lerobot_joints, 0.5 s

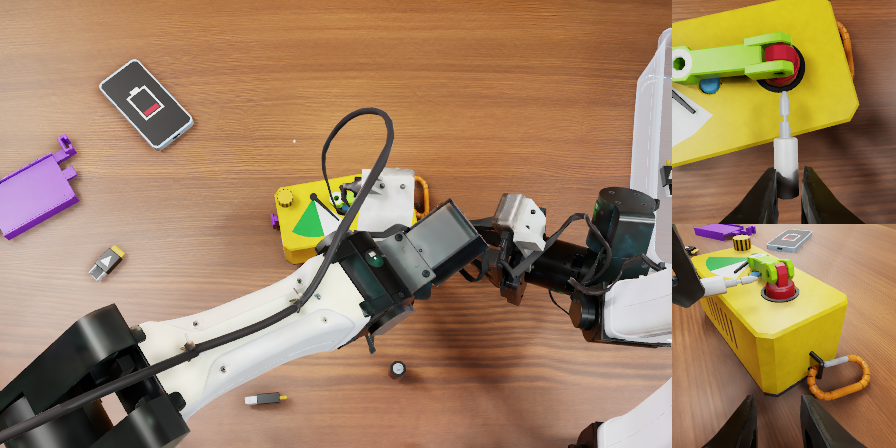R joints -6 102 19 39 -67 -42, 280 -124 60, 39 88 -28, 91 -41 -2, 21. L joints -58 99 63 -34 -22 -51, 257 -30 89, 48 -7 -87, -5 -100 5, 10. Camera 19 35 906, 31 -2 -95, -1 -100 1
{"right_j1.pos": -6.4, "right_j2.pos": 102.4, "right_j3.pos": 18.9, "right_j4.pos": 39.1, "right_j5.pos": -66.5, "right_j6.pos": -41.9, "right_grip.pos": 22, "left_j1.pos": -58.0, "left_j2.pos": 98.7, "left_j3.pos": 63.5, "left_j4.pos": -34.4, "left_j5.pos": -22.3, "left_j6.pos": -50.6, "left_grip.pos": 10}

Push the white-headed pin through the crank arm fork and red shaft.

{"right_j1.pos": -6.8, "right_j2.pos": 102.1, "right_j3.pos": 17.8, "right_j4.pos": 38.6, "right_j5.pos": -67.5, "right_j6.pos": -44.4, "right_grip.pos": 21, "left_j1.pos": -58.0, "left_j2.pos": 98.8, "left_j3.pos": 63.5, "left_j4.pos": -34.4, "left_j5.pos": -23.3, "left_j6.pos": -50.3, "left_grip.pos": 0}
